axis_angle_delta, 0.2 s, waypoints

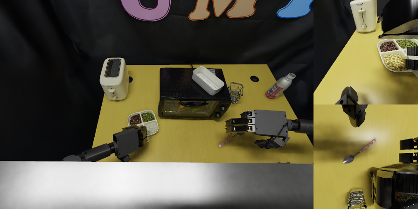R 307 -395 172, 2 -1 -100, -65 -76 -1, 95, tips -59 -41 149, -89 -149 147, -64 -168 144, -6 -90 63. L 311 160 80, 30 57 -76, 78 -61 -15, 127, tips -62 47 147, -93 189 127, -72 216 120, -11 105 33. Base. Camera 61 0 806, 53 1 -85, 1 -100 0

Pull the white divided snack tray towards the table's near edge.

right position: -0.5 -0.5 0.7; gripper: 9.8; thumb: 0.0 0.0 0.0; index: 0.0 0.0 0.0; middle: 0.0 0.0 0.0; ring: 0.0 0.0 0.0
left position: 0.1 0.0 0.8; rotation: -0.39 0.91 0.13 0.1; gripper: 12.8; thumb: 0.0 0.0 0.0; middle: 0.0 0.0 0.0; ring: 0.0 0.0 0.0
base: 0.0 0.0 0.0
